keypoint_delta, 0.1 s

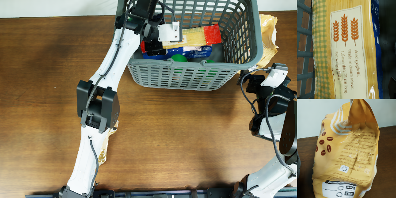R 396 792 416, 10 19 98, 99 7 -11, 118. L 53 763 526, 50 80 33, 8 33 -94, 97. Camera 893, -1 93 36, 100 1 0

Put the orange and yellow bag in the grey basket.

R502513533501500503509503496 L500502500497503495496500504
